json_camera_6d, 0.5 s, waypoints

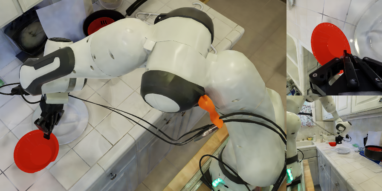R -326 134 1049, -25 87 42, 36 -32 87, 3. Camera 1077, 0 -49 -87
{"arm": {"position": [-0.326, 0.134, 1.049], "rotation": [-0.899, -0.370, 0.235, 0.362, -0.322, 0.875], "gripper": 0.003}}

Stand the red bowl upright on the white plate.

{"arm": {"position": [-0.271, 0.021, 1.111], "rotation": [-0.741, -0.597, 0.308, 0.521, -0.221, 0.825], "gripper": 0.000}}
